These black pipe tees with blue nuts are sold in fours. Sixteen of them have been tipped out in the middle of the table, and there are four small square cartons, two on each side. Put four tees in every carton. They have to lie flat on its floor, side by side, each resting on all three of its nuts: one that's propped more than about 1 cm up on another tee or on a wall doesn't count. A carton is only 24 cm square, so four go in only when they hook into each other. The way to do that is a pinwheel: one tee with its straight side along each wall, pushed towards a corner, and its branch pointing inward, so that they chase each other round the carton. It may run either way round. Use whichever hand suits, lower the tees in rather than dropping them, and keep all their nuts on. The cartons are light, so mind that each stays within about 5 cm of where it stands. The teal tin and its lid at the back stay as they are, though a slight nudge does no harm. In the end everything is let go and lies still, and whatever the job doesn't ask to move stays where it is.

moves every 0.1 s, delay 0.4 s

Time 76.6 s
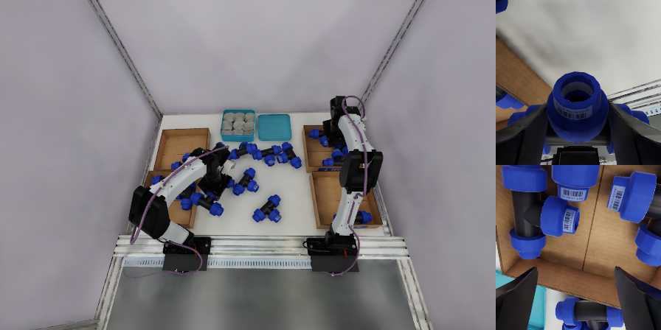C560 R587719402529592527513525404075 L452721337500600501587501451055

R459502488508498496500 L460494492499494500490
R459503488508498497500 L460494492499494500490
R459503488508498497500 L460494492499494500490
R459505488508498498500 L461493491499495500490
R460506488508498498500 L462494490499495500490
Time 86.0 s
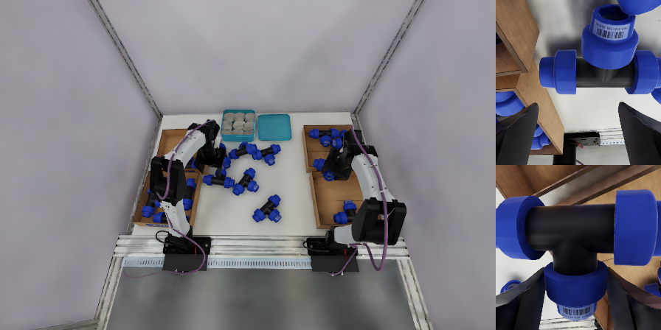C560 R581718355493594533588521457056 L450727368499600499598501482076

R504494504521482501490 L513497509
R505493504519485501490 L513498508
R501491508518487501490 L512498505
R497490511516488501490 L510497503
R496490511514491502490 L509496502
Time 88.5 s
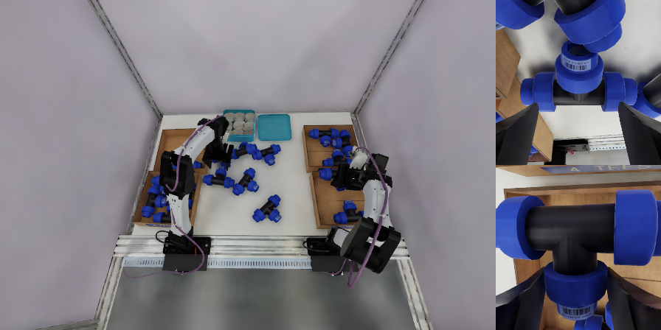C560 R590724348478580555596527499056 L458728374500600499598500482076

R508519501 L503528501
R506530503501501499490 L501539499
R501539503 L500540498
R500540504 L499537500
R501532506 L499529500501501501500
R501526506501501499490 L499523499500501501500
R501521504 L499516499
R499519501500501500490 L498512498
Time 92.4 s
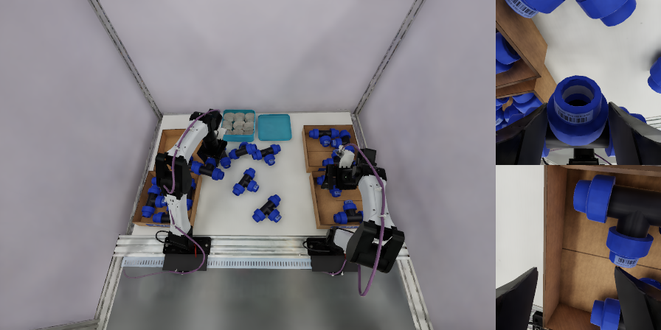C560 R578721343470586541595527512075 L450719376500600499593500464055

R468500480493492491500 L459491516499529501490
R469500481494493491500 L459491515499529501490
R469501482495493490500 L458491514499530501490
R469502484496493490500 L459491514499530501490
R468502486498493490500 L459490514499530501490
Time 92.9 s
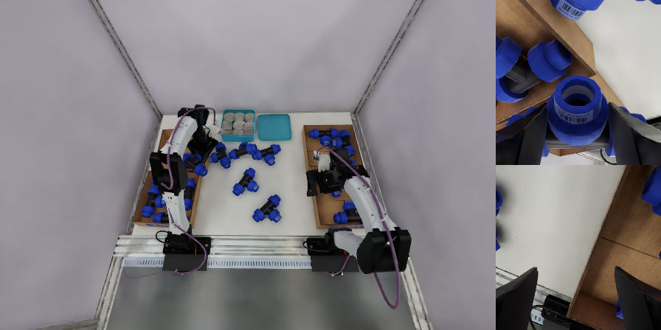C560 R561722337469591527593523529075 L436718383500600500578500437055

R468500489499493490500 L459490515499529501490
R467499492501493490500 L459491515499529501490
R465497494503493491500 L459493515499529501490
R465498494504493491500 L459495515499529501490
R465497495505493492500 L461497515500529501490
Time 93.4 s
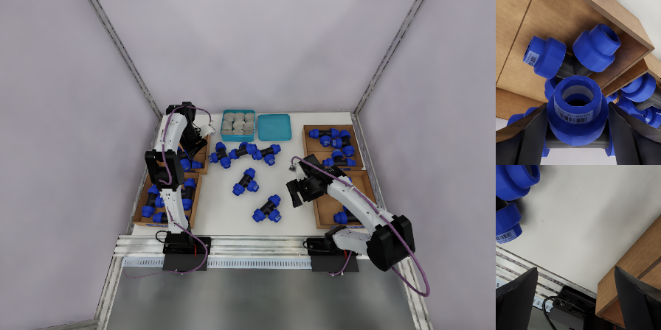C560 R546725327474596514588517545075 L423718390500600500554500416055

R475496501506497495500 L470496510500522501490
R478495503506497496500 L475499508500519501490
R481494505506498496500 L479500507500516501490
R480494504506497496500 L481501508501515501490
R481495503505496497500 L481501508501512501490
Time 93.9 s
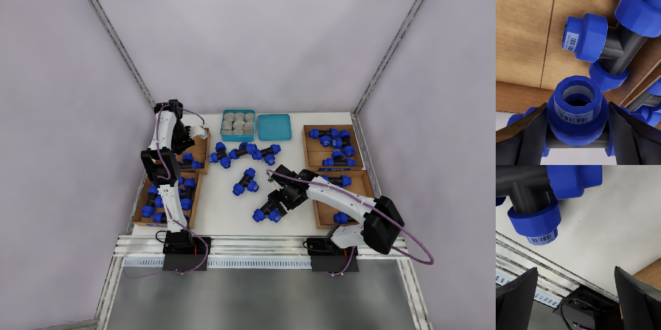C560 R530728320484598508580508560075 L408720397500600500523500403055

R488494505505499498500 L483498508502509501490
R490493506505499498500 L486498506503506501490
R490492507505499499500 L489497505503505501490
R489493505505499499500 L490497504503504501490
R490493505505499499500 L490499501501503501490
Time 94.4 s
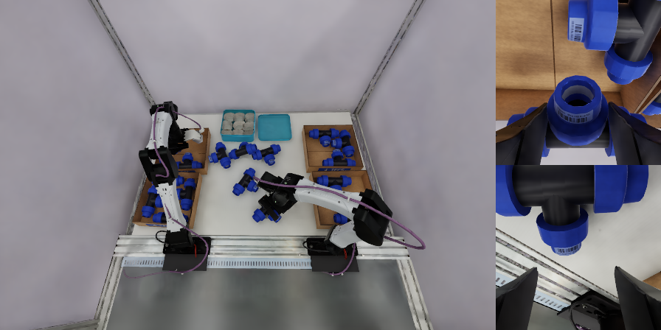C560 R525729318488599508577504564075 L404723399501600498507498400055

R489493505505499499500 L490501499
R489493506505498499500 L489501499500502501490
R492493507505499499500 L490501498
R495493508504500499500 L491499498
R497492509504501500500 L492499498
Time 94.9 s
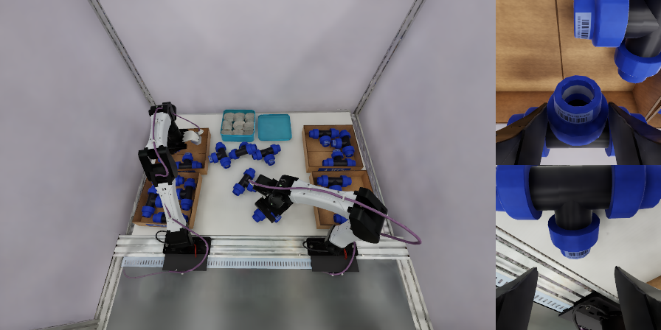C560 R521729317489599509575502567075 L402725401501600499501499400055

R497492509504501500500 L493498497
R497492509504501500500 L493497497
R497492509504501500500 L493497497
R498493508504501500500 L494497497
R501496505 L495497498
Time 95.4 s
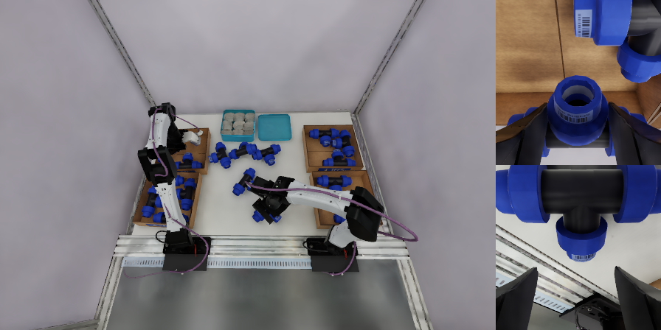C560 R520730316490599509573501568075 L401725401501600500499500400055

R504499502 L498497498
R503500500 L500497499
R503499499 L500497499
R502500499 L501497499
L500497499
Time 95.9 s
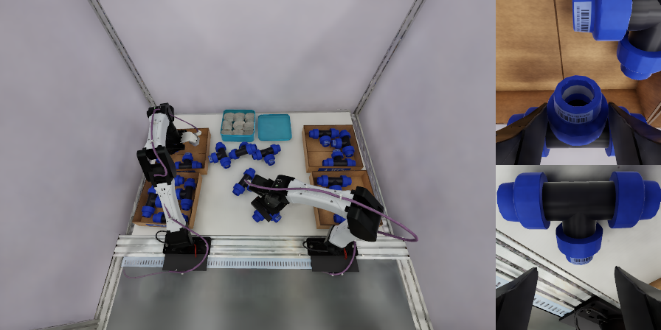C560 R519728319489599513574499567075 L399726401501600499500499400055

L500497499
L501497499
L501498499
L501498500
L501498500
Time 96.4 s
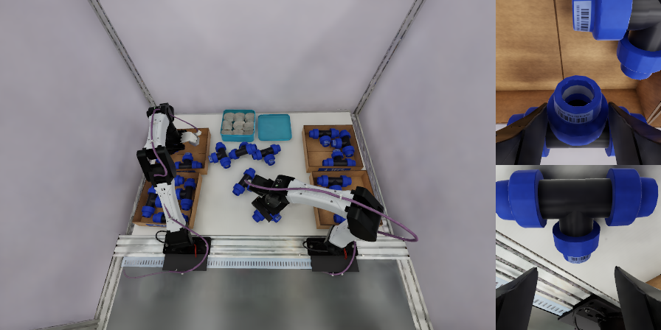C560 R519728319490599513574498567075 L399726401500600499500499400055

L501498500
R497508502500500503500 L501500502502500501490
R495517505500500505500 L502502503503499501490
R495529504500500505500 L501512504503499501490
R497538502499499503500 L500519507505499501490
R497538500 L497522508506499501490
R496536500 L495522509506499501490
R498530499498498502500 L495517511507499501490
R499524498498498501500 L494513511507499502490
R499517499 L494510509506499501490
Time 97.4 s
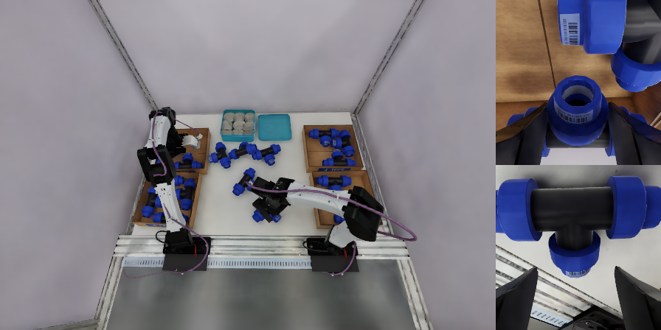C560 R519734319489598514575499567075 L399732398500600495500495400055

R500512499 L494508507504499501490
R501510498498498501460 L494502507504499501490
R502509497498498500460 L495501506504499501490
R503509497498498500460 L495501504503499501490
R503509496498498500460 L496501504
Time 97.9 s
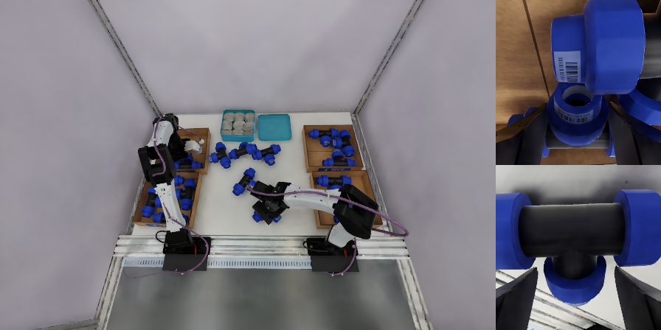C560 R519742319489598514575499567075 L399740398500600496500496400055

R503509497498498500460 L496500503
R503509497498499500460 L496500503
R503509497 L497500503
R503509497 L497499502
R505501496498499498490 L498499501
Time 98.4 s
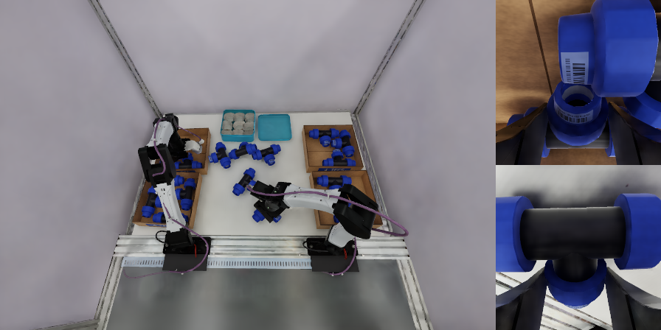C560 R519742320488598514574500567055 L399741399499600498500498400055

R507494495497499497490
R508483495497499497490 L500498500500500499514
R509472495497499497490 L501499500500500499509
R514464498497496497490 L501493498499500499508
R515458504499493499490 L502488496
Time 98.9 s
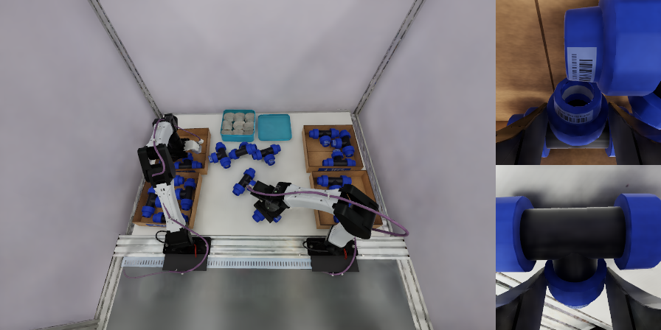C560 R519742320487598514574500567055 L398741400499600500501500400055

R523461508500489500490 L503477496498501499500
R532467509499485499490 L503466495
R538473508498482498490 L503457499
R539476507498481498490 L504453499
R539477506498480498490 L512459499501499499500
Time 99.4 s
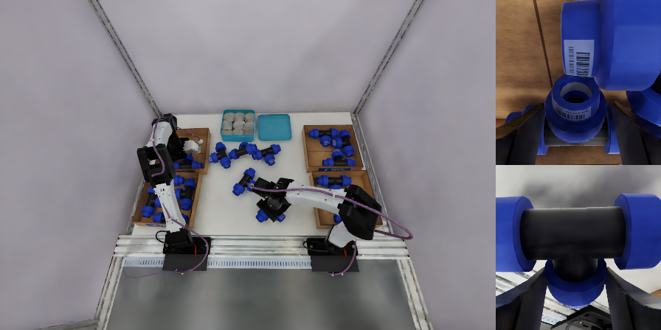C560 R524734319492599510572499569055 L397740399499600499501499400063

R539479505497479499490 L522468497503498498500
R541481505497479499490 L535486493504496496506
R541482504496479499490 L546494494506495495506
R541482504497479500490 L554500495508494494511
R540483503496479501490 L556503500510492493507
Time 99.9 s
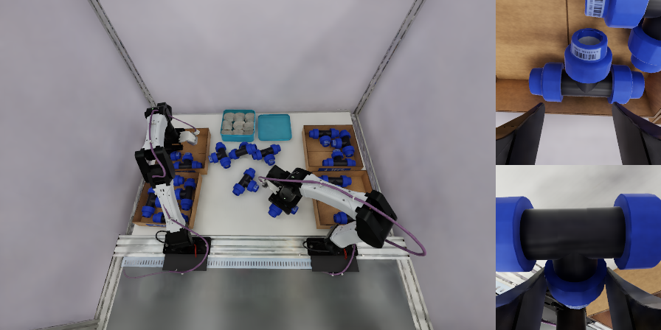C560 R537728324493599507561499579055 L397724402497600505502505400063

R539483504497479502490 L554504503511491491505
R538483504497479503490 L552504504511490491500
R536483504498478504490 L552504504511490490500
R535482505499478505490 L553504504510491489500
R534483505500478506490 L555503504510491488500
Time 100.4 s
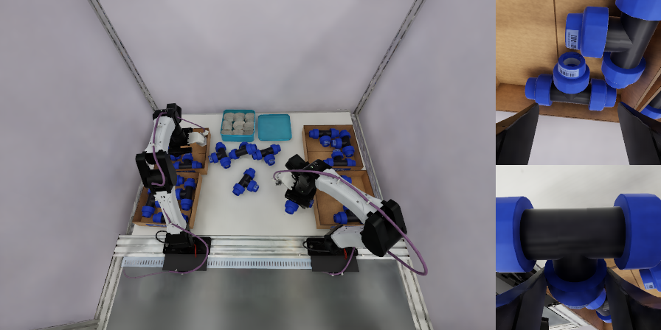C560 R555723329493600503545501589055 L412720396500599511507511401075

R534484505502478507490 L555503504510492487500
R534487502503478507490 L555505503510492486500
R532489500503478507490 L553506503509492486500
R520490498503481506490 L542506506507494488500
R515495497502482506490 L537510507506495489500
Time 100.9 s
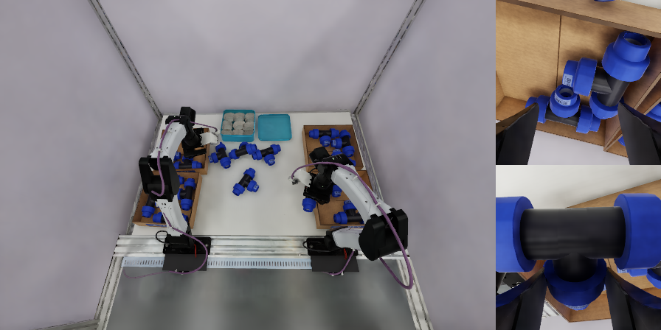C560 R571721332490599499530504595055 L428720394506597522517521404075

R511498496502484506490 L532513506505496490500
R511500495502486506490 L529516504503496490500
R510501493502489505490 L528514504503497491500
R502501492501490505490 L526508506503498492500
R498502492500492505490 L523508504503499493500
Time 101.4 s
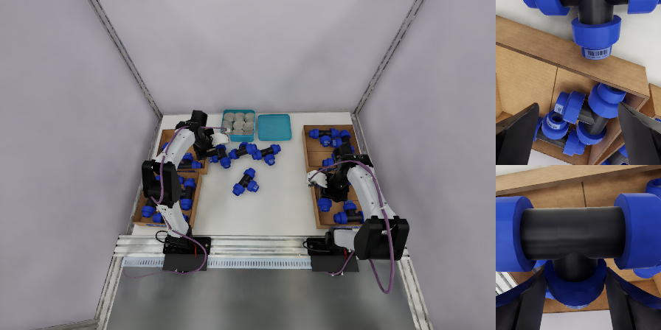C560 R583720333486599500513502599055 L440722393513595530525526407075

R496503493500494505490 L520508503502499494500
R496505492499495504490 L519509501501500494500
R497506492500496504490 L520510501500500494500
R497505494500497504490 L520510500500500494500
R498504495501497504490 L520510500500500494500
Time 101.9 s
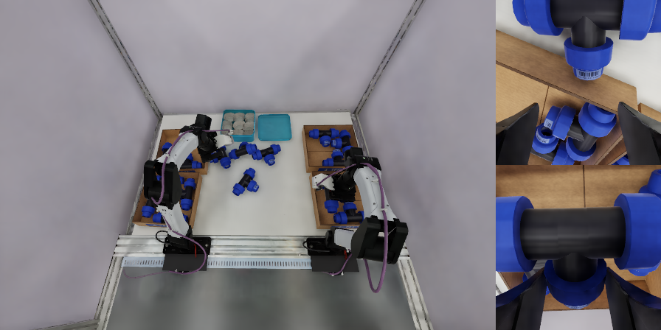C560 R587721332484599500505500600055 L444725392515593532529527408075

R496501497501498504490 L518509500500501495500
R494500497501498504490 L516506502500501495500
R493499497501499504490 L515504503501501495500
R493498497500499504490 L514504503501501495500
R493498496500499504490 L514504503501501495500
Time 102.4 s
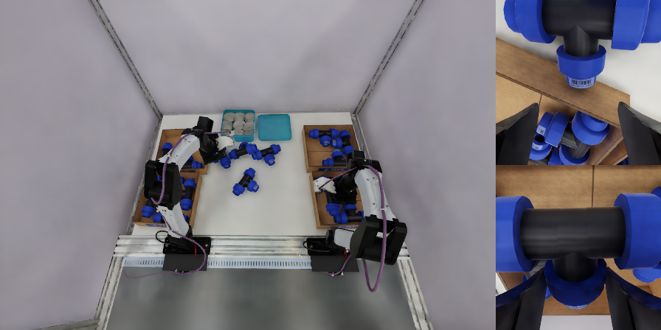C560 R589724330483599499503501600055 L446727391516593532531526409075

R493498496500499503490 L514504502500501496500
R494498496 L513503502500501496500
R496499496 L509503501
R497500495 L504503501
R498501496 L501504501
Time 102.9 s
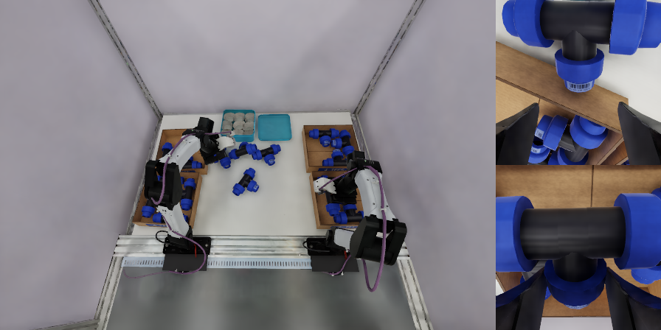C560 R588724331483598500501500600055 L447727392517593533531526409075

R499501497 L499504500
R499501498 L499504500
L498504500
L499504500
L499504500
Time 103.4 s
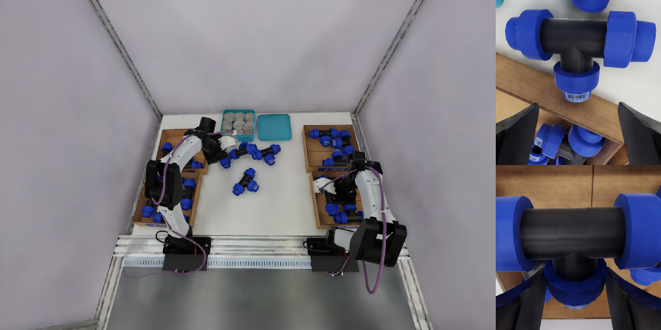C560 R587724330481598500501500600055 L451727392521592533531526409075

L499503500
hold
hold
hold
hold
